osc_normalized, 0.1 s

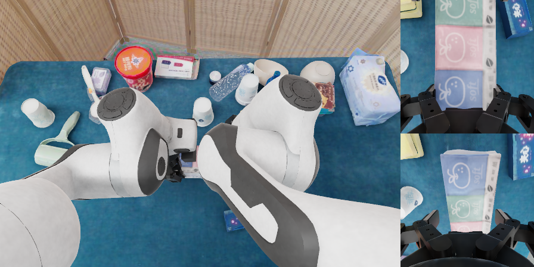R 447 -27 180, -3 26 -97, -99 -11 0, 85. L 431 82 138, 1 -26 -96, -100 -9 1, 66. Camera 236 9 848, 36 4 -93, 11 -99 0

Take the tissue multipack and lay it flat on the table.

[-0.005, 0.004, -0.027, 0.000, 0.000, 0.000, -1.00, -0.005, 0.001, 0.003, 0.001, 0.004, 0.000, 0.40]
